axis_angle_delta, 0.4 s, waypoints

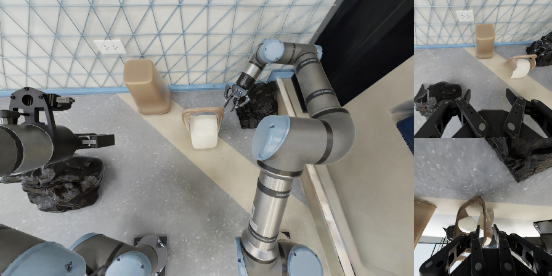R 633 -98 157, -58 51 -64, -63 -78 -5, 38. L 363 330 411, 47 -1 -88, -1 -100 1, 88. Camera 179 39 823, 40 -3 -92, -3 -100 2

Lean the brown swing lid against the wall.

right position: -3.4 3.4 6.8; rotation: 0.04 0.12 -0.99 30.0; gripper: 3.8
left rotation: 0.90 0.39 0.18 0.1
